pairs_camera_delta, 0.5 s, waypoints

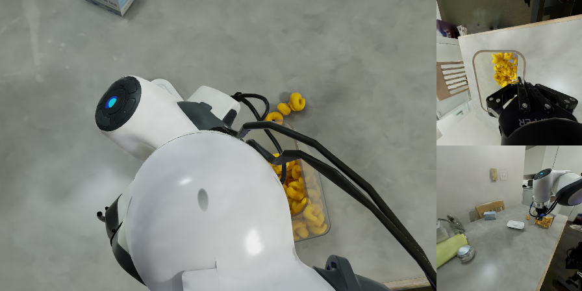R 44 65 964, 46 33 83, -88 31 37, 3. Camera 1014, 0 -42 -91

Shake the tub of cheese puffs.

position x=-5 y=-7 z=-3 rotation rx=+2.0 ry=+5.8 rz=-2.1 grip=-3
